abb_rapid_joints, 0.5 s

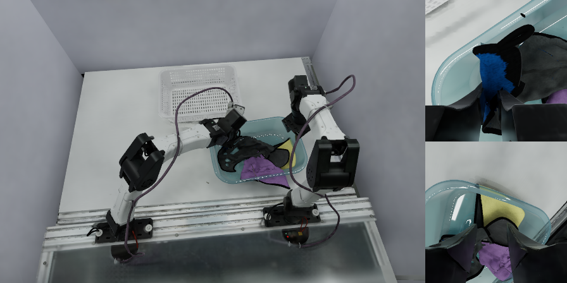R joints -4 89 72 -66 19 56, 276 -352 130, 9 -33 -94, -88 -46 8, 44. L joints -58 122 95 -31 -18 -26, 305 -102 68, 52 -26 -81, -44 -90 0, 16. Camera -182 -17 993, 46 -2 -89, -9 -100 -2
T_ROB_R: MoveAbsJ [-4.5,88.7,71.8,-65.5,18.6,56.1], vmax, fine, tool0;
T_ROB_R: g_MoveTo 44.0;
T_ROB_L: MoveAbsJ [-57.8,122.5,95.0,-31.2,-17.9,-26.2], vmax, fine, tool0;
T_ROB_L: g_MoveTo 16.3;

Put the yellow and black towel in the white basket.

T_ROB_R: MoveAbsJ [-4.5,88.6,71.8,-65.5,18.6,56.1], vmax, fine, tool0;
T_ROB_R: g_MoveTo 43.7;
T_ROB_L: MoveAbsJ [-58.3,115.8,102.9,-41.1,-19.9,-24.4], vmax, fine, tool0;
T_ROB_L: g_MoveTo 0.0;
